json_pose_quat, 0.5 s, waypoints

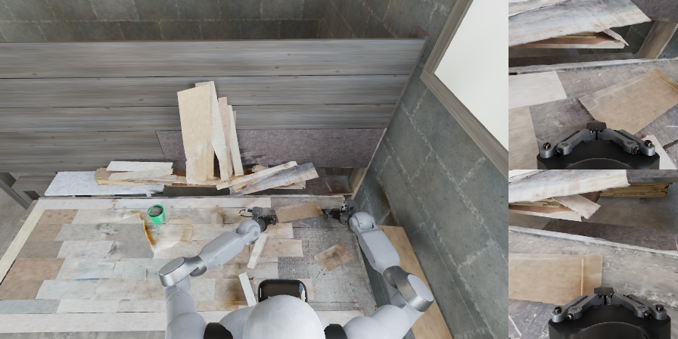R 710 -322 6, 67 35 -66, 36 -92 -12, 0. L 672 -64 6, 63 -48 -61, -39 -88 28, 0. Camera -97 48 1228, 67 0 -74, 0 -100 0
{"right": {"position": [0.710, -0.322, 0.006], "rotation": [0.130, -0.898, -0.145, -0.394], "gripper": 0.000}, "left": {"position": [0.672, -0.064, 0.006], "rotation": [0.213, 0.888, -0.128, 0.388], "gripper": 0.000}}

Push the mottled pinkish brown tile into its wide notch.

{"right": {"position": [0.686, -0.312, 0.008], "rotation": [0.117, -0.903, -0.117, -0.397]}, "left": {"position": [0.672, -0.059, 0.008], "rotation": [0.233, 0.880, -0.165, 0.380]}}
